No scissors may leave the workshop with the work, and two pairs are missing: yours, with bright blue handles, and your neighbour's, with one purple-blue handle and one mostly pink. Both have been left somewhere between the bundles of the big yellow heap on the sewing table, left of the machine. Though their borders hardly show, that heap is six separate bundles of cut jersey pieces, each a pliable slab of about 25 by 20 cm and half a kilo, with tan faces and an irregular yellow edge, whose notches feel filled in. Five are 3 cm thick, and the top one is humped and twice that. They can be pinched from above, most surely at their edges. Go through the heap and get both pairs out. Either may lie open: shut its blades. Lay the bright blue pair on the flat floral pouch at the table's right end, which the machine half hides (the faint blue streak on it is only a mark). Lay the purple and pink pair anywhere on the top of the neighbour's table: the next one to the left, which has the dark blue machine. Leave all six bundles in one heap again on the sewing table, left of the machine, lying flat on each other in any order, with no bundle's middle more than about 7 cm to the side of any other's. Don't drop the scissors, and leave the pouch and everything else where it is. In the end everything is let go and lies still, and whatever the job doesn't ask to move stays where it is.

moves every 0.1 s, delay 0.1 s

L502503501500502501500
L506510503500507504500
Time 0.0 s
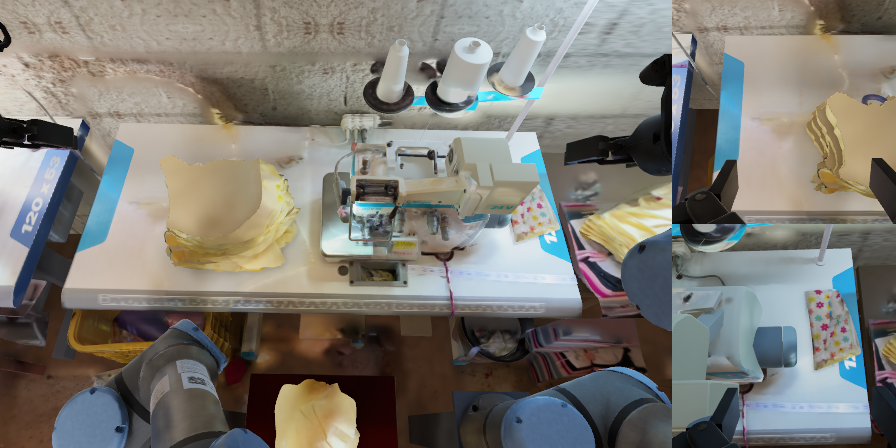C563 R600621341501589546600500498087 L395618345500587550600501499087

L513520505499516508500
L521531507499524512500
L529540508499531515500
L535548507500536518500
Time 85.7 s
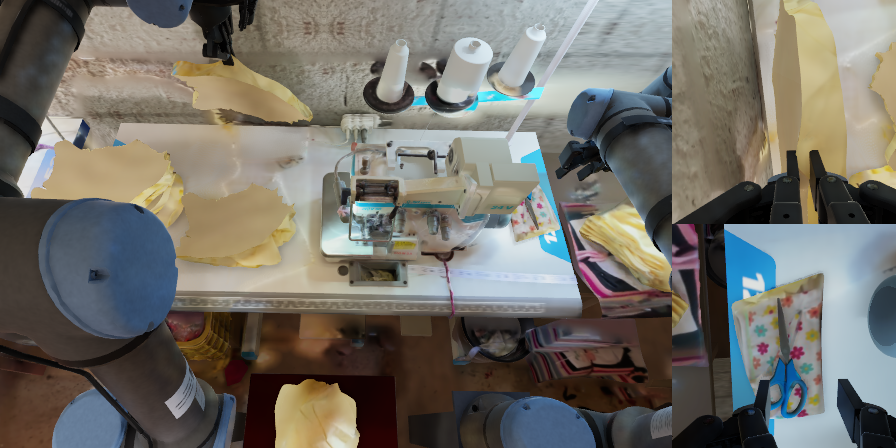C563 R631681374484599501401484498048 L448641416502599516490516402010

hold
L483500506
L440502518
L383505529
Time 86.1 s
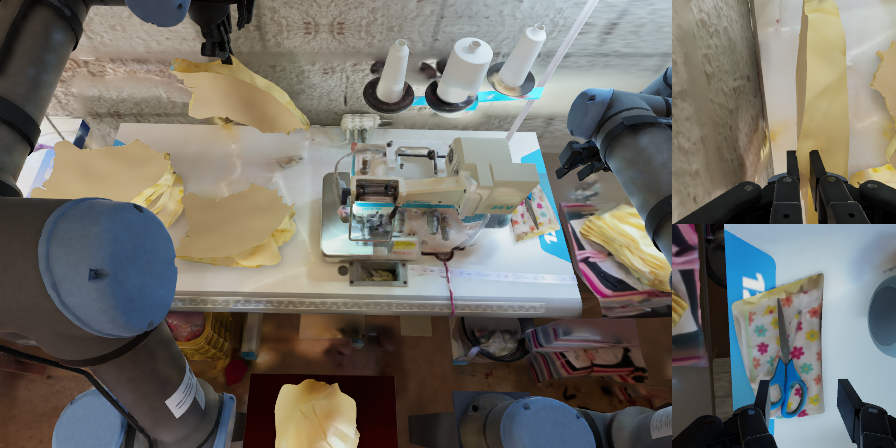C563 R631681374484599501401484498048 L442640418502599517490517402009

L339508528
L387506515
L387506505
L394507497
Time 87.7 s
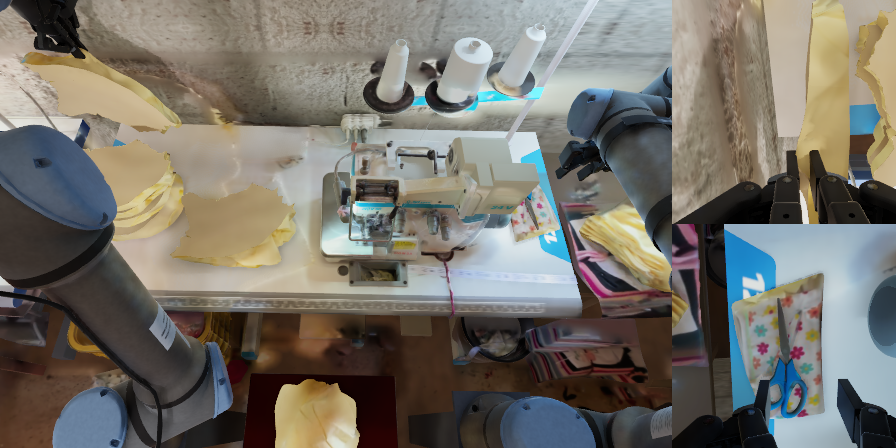C563 R631681374484599501401484498048 L369644422502599516490516402010

L482499444
L482502430
L485507421
L489513417
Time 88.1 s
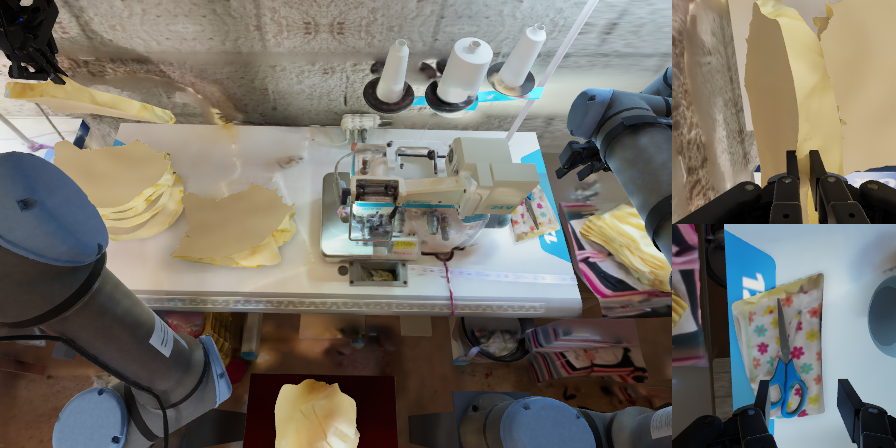C563 R631681374484599501401484498048 L363645399502599516490516402010

L495517418
L500520424
L504521435
L505519450
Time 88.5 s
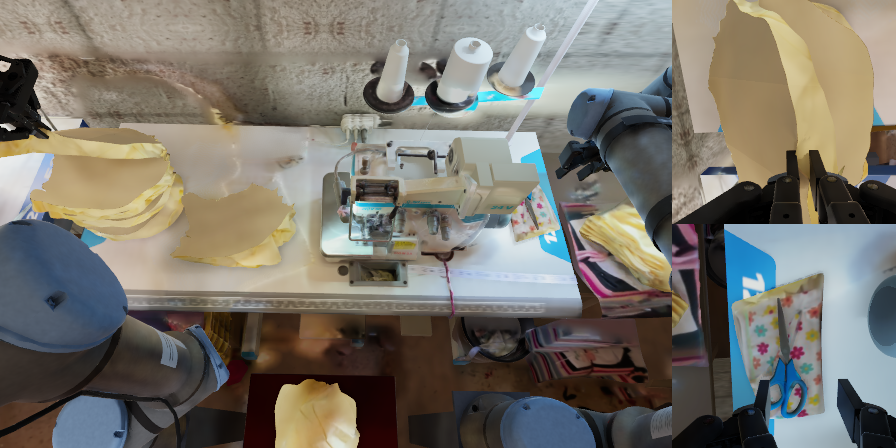C563 R631681374484599501401484498048 L362652370502599516490517402010

L505513469
L502506486
L501501497
hold
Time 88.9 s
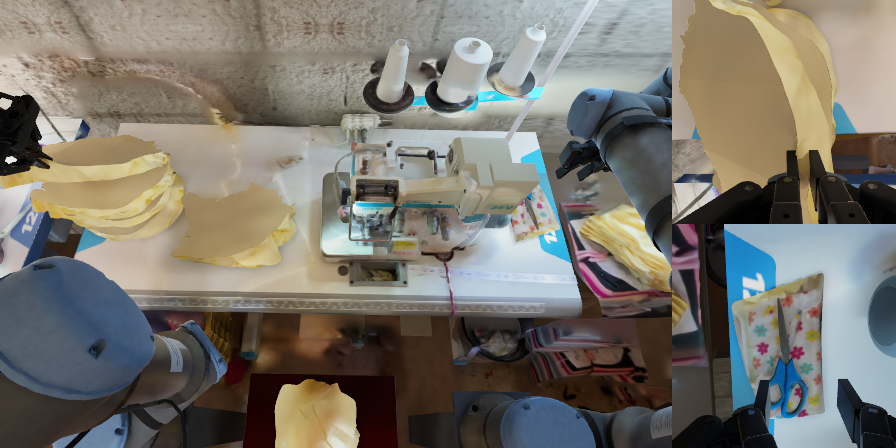C563 R631681374484599501401484498048 L363656363502599517490517402010

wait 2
L498515497
L496548489
L497577480
L500572479
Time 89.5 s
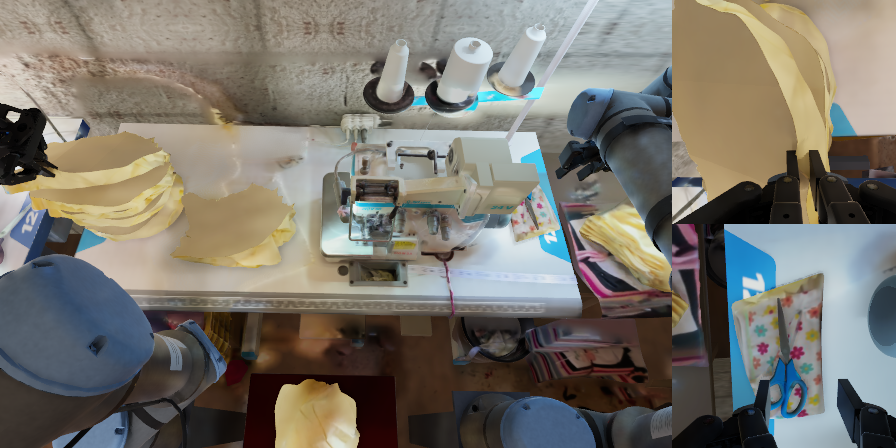C563 R631681374484599501401484498048 L363670360501599517490517402010

L501539488
L501511496
hold
hold
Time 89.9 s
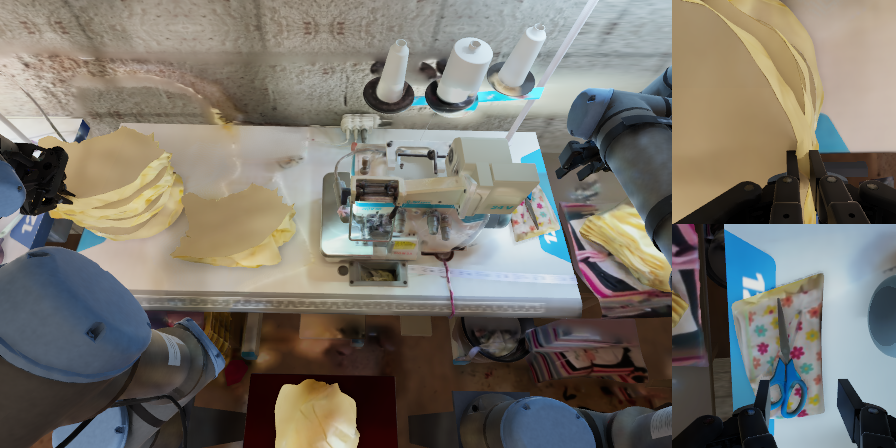C563 R631681374484599501401484498048 L363679357501599517490517402010

hold
L501500500500500500536
L500500500500500500536
L500496500500500500536
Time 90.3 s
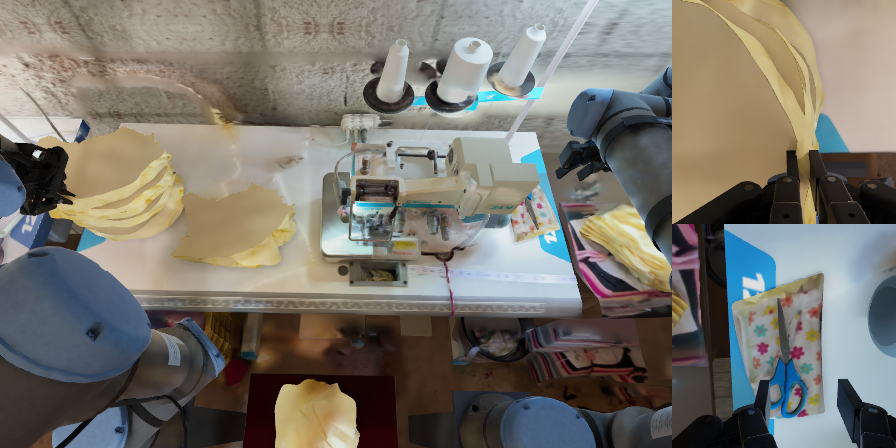C563 R631681374484599501401484498048 L363679357502599517490517402019

L500492500500500500527
L505478500500500500515
L510467499
L524460498
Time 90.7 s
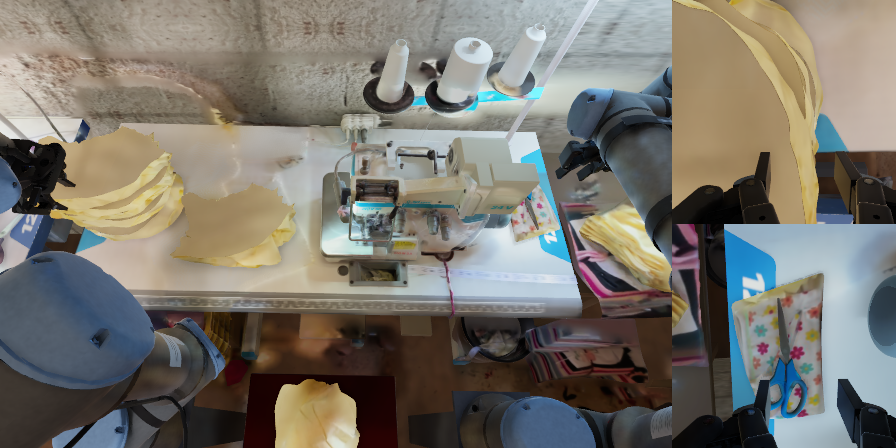C563 R631681374484599501401484498048 L365673356502599517490517402046

L534462497
L547463497
L552464496
L556465496
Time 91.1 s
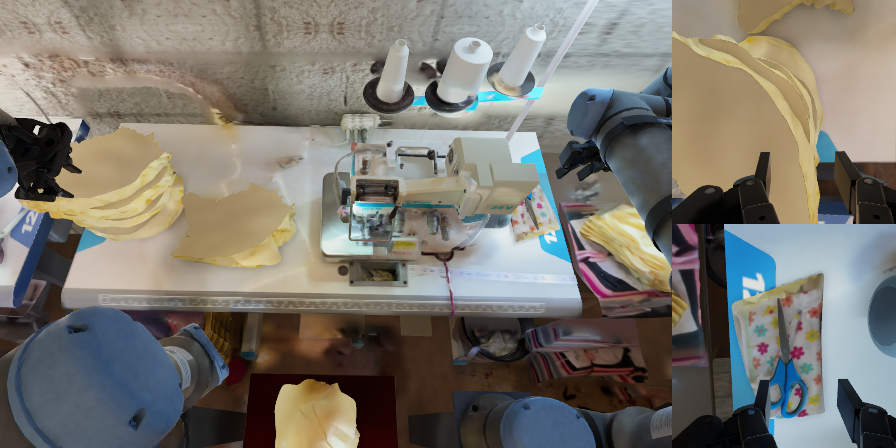C563 R631681374484599501401484498048 L380660355502599517490517402046

L556465495
L556464496501501500500
L556464495
L556465496
